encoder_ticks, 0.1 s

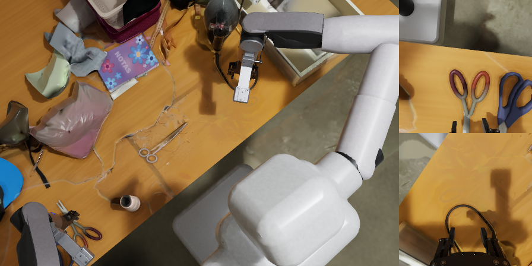R joints 113 58 -125 -103 10 0 73, 388 -262 136, 0 1 -100, 78 63 1, 46. L joints -103 73 127 -85 45 -61 -36, 370 446 58, 1 0 -100, -15 99 0, 45. Camera 103 146 1241, 20 -16 -97, -63 -78 0
3335,2710,621,874,2164,2051,2875,46,874,2875,3491,1086,2556,1351,1641,45

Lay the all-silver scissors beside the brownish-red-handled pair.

3335,2710,621,874,2164,2050,2875,46,876,2847,3486,1062,2570,1348,1649,41
